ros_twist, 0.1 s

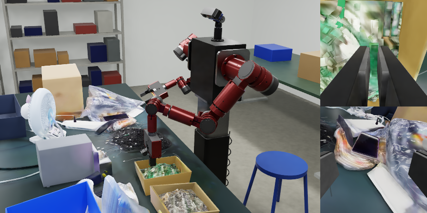R 286 -440 136, 92 -2 -39, 10 -95 29, 78. L 483 300 69, 0 0 -100, -5 -100 0, 7. Camera 945 1676 884, -32 -88 -34, -94 34 0

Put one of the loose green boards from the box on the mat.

right_twist: {linear: {x: 0.000, y: 0.000, z: 0.000}, angular: {x: 0.00, y: 0.00, z: 0.00}}
right_gripper: {position: 0.078}
left_twist: {linear: {x: 0.004, y: -0.025, z: 0.086}, angular: {x: -0.05, y: -0.30, z: -0.02}}
left_gripper: {position: 0.002}
